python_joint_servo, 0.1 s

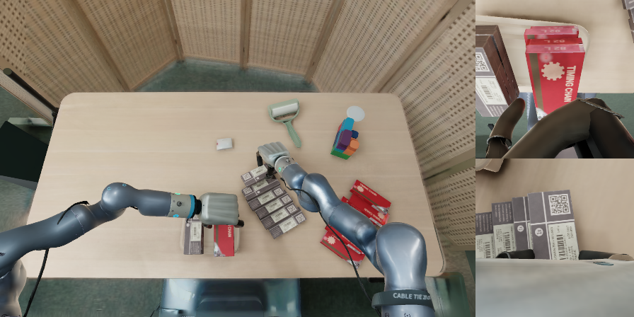R joints 63 -99 32 -49 32 15 -117, 500 -108 50, -39 35 -85, 90 34 -28, 45, tips -18 94 118, -37 131 137, -41 83 88, -49 72 69, -62 80 53. L joints -53 -87 -40 -72 22 -37 96, 310 19 136, -43 -2 -90, 4 -100 1, 62, tips 16 82 127, 31 133 140, 31 77 82, 45 70 68, 61 81 61. Camera 223 -27 897, 36 1 -93, 2 -100 0
right.servo_j([1.092, -1.734, 0.558, -0.856, 0.554, 0.259, -2.045])
right.gripper.move(0.045)
right.move_thumb(-0.018, 0.094, 0.118)
right.move_index(-0.037, 0.131, 0.137)
right.move_middle(-0.041, 0.083, 0.088)
right.move_ring(-0.049, 0.072, 0.069)
right.move_little(-0.062, 0.080, 0.053)
left.servo_j([-0.924, -1.525, -0.695, -1.264, 0.379, -0.646, 1.682])
left.gripper.move(0.062)
left.move_thumb(0.016, 0.082, 0.127)
left.move_index(0.031, 0.133, 0.140)
left.move_middle(0.031, 0.077, 0.082)
left.move_ring(0.045, 0.070, 0.068)
left.move_little(0.061, 0.081, 0.061)

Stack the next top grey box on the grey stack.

right.servo_j([1.094, -1.706, 0.563, -0.889, 0.555, 0.276, -2.043])
right.gripper.move(0.028)
right.move_thumb(-0.019, 0.094, 0.119)
right.move_ring(-0.049, 0.072, 0.068)
left.servo_j([-0.932, -1.508, -0.696, -1.280, 0.378, -0.637, 1.673])
left.gripper.move(0.069)
